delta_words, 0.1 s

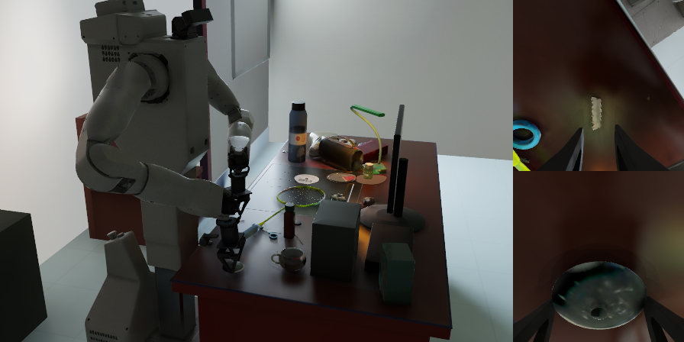R -74 872 1498, 11 99 -3, 24 0 97, 73. L -73 859 1887, -1 100 -1, -56 0 83, 25. Camera 905, 0 34 94, 100 0 0

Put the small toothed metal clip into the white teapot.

R close 4 L right 6 down 3 tipright 1 open 1
